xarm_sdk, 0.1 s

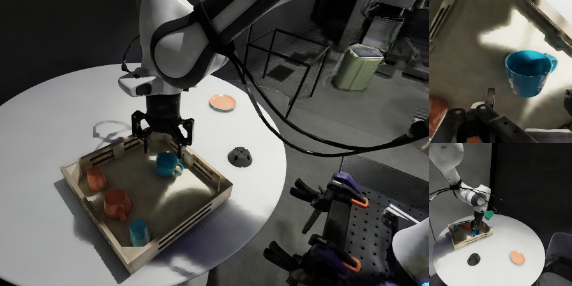R 614 84 73, -10 18 -98, -94 -35 3, 75. Camera 323 442 542, 30 -67 -68, -87 -48 10
arm.set_servo_cartesian([614.5, 83.7, 72.8, 178.0, 11.6, -69.7])
arm.set_gripper_position(756)

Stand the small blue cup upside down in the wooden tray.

arm.set_servo_cartesian([605.8, 85.6, 70.8, 178.7, -3.5, -71.1])
arm.set_gripper_position(759)
